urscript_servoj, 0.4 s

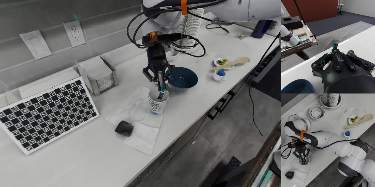R joints 13 46 -1 -65 39 66 45, 517 290 176, -75 42 -52, 50 87 -2, 17. Camera 268 600 567, 52 -42 -74, -63 -78 0
servoj([0.2231, 0.8032, -0.0185, -1.1286, 0.6748, 1.1455, 0.7914])
rq_move(207)

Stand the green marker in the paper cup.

servoj([0.2306, 0.8134, -0.0226, -1.1757, 0.6608, 1.2088, 0.7356])
rq_move(255)
